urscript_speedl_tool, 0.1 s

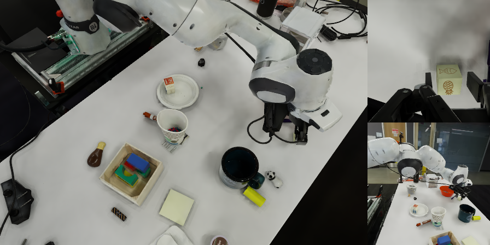R 364 736 347, 27 96 -5, 19 -1 98, 50. Camera 764, -1 88 47, 100 1 0

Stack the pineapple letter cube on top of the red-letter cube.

speedl(in_tool([0.003, 0.003, 0.008, 0.00, 0.00, 0.00]), a=5)
rq_move(112)
